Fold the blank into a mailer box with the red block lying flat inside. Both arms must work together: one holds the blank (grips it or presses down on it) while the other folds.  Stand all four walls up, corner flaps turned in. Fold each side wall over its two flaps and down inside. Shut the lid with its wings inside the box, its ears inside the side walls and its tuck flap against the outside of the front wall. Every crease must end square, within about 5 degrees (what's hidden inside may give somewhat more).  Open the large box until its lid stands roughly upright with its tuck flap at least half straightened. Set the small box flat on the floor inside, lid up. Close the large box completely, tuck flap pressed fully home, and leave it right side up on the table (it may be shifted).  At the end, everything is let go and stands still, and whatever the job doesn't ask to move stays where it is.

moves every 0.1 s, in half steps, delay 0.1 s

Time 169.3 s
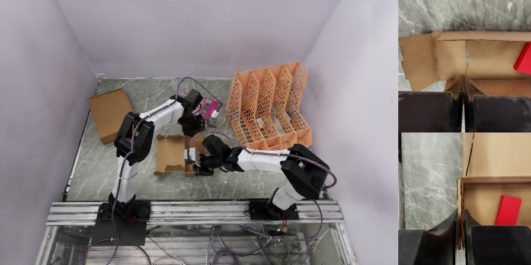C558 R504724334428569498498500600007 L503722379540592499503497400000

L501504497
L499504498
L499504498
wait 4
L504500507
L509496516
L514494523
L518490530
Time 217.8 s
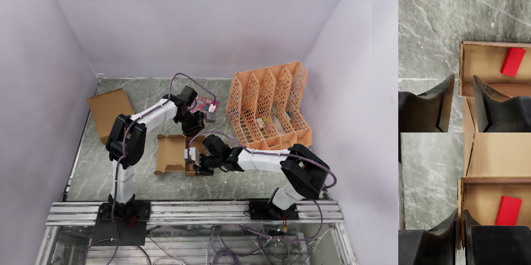C558 R504724334428569498498500600007 L506712377557582499504495400029

L460466487503506482500
L453486483503508482500
L448500481501508483500
L451500484503510482500
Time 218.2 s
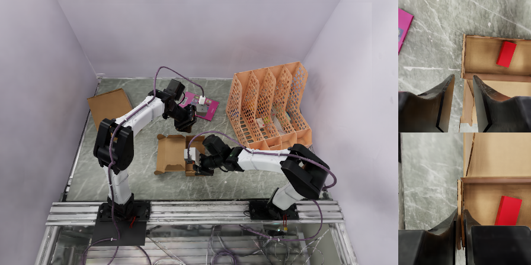C558 R504724334428569498498500600007 L499703377566575501506496400029

L458496486505510482500
L474500489506510486500
L475510487504510492500
L477518486503510497500
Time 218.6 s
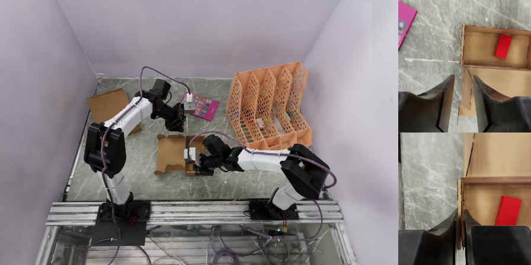C558 R504724334428569499498500600007 L492699377573568502506496400029

L475526487503510501500
L479528488501508502500
L481526487501508504500
L481524487501508504500
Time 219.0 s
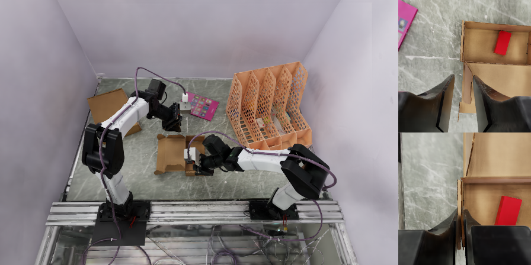C558 R504724334428569499498500600007 L489699376574567502505496400029

L477524486501508504500
L475524487501506504500
L477526486501506504500
L483526486501506504500
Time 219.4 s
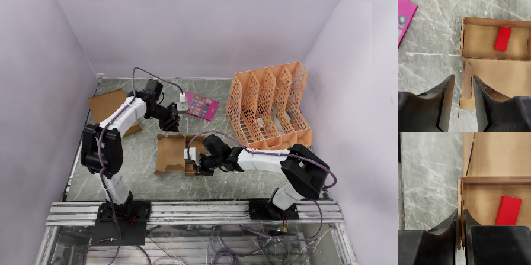C558 R504724334428569499498500600007 L487699376574567502505497400029

L490526488501508504500
L494524489501508502500
L494524489501506502500
L495524491499506503500
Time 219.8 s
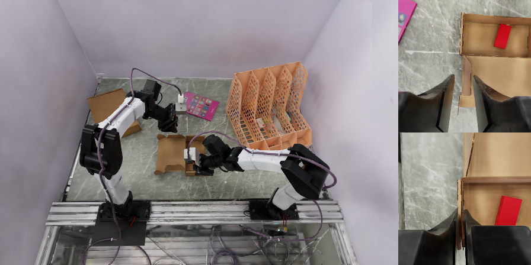C558 R504724334428569499498500600007 L486699376574567501504497400029

L495524491499506504500
L498520492501504504500
L498518494
L499514498
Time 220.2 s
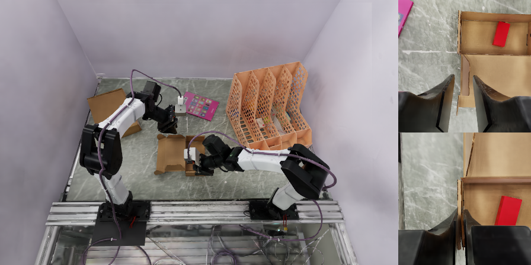C558 R504724334428569499498500600007 L485701374574567500503496400029

L500502506
L501498508
L501498508
L501498508
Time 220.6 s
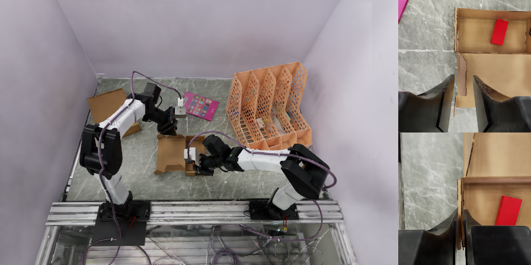C558 R504724334428569499498500600007 L485702374574567499502496400029

L502498506
L501500504
hold
hold
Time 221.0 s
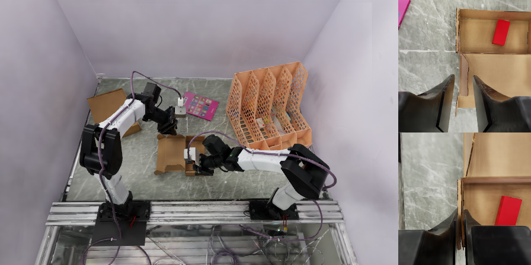C558 R504724334428569499498500600007 L485702374574567500502497400029

hold
hold
hold
L500508500
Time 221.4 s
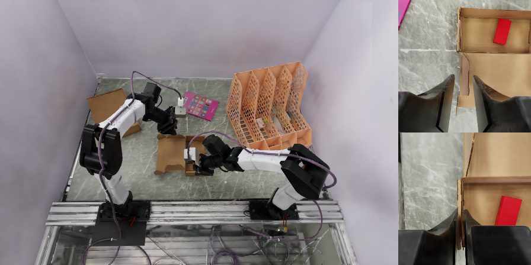C558 R504724334428569499498500600007 L485703375573568500502498400029

L500516500
L500526500
L501536496
L499544492494502500500
L499546492
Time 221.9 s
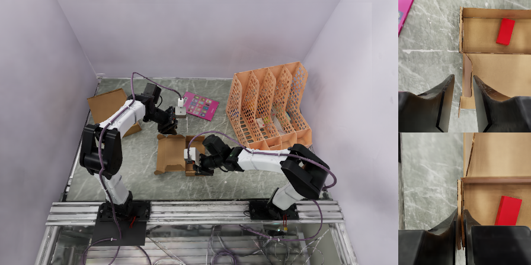C558 R504724334428569499498500600007 L485704375574567501502500400029

L499538496
L501538496494502500500
L500532500494502500500
L499528504494502500500
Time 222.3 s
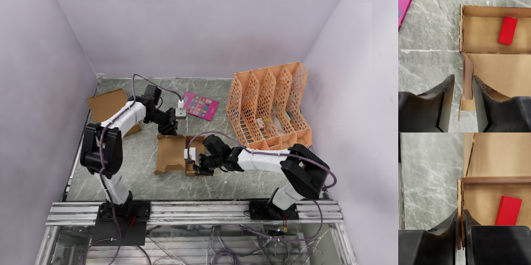C558 R504724334428569499498500600007 L485706376574567502502500400029

L500528506492502501500
L499524511494502500500
L500516513
L499506515
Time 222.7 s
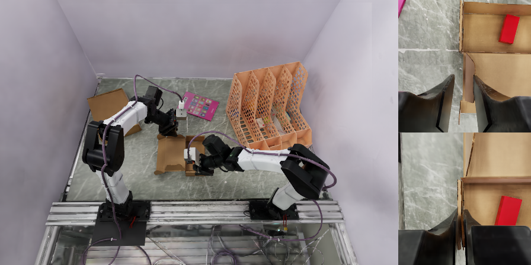C558 R504724334428569499498500600007 L485709376573568500502497400029

L499504517
L497504516
L497508511
L495510506
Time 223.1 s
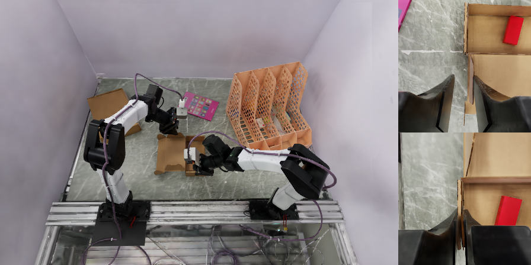C558 R504724334428569499498500600008 L486708378574568501502499400029

L495510504
L494508502
L494508502
L496508501
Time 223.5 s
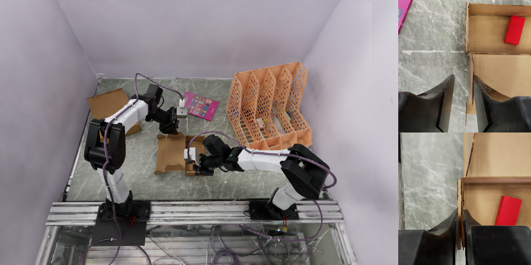C558 R504724334428569499498500600008 L486709379574568501502499400029

L497504499
hold
L503498497
L503496497
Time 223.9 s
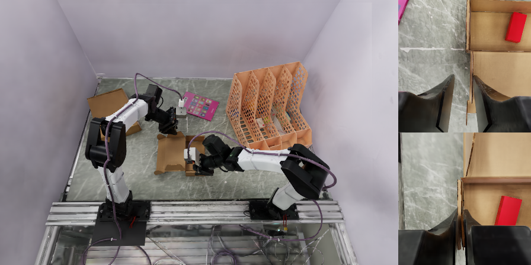C558 R504724334428569499498500600008 L485710379573568499502497400029

L503496497
L504498499
hold
L503496495
